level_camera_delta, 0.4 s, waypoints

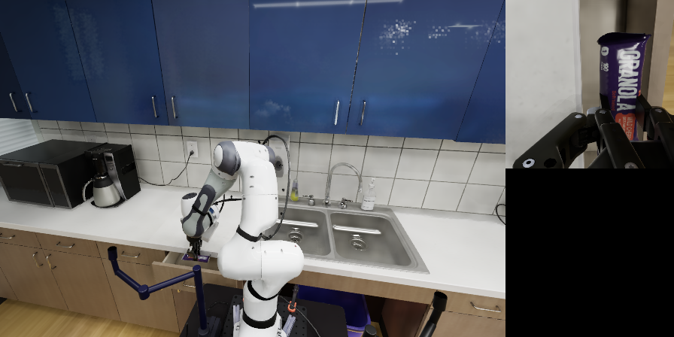R -279 891 945, 1 100 -2, -18 -2 -98, 29. Camera 1069, 0 40 92, 100 0 0

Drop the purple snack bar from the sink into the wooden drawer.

R497500499502500501471
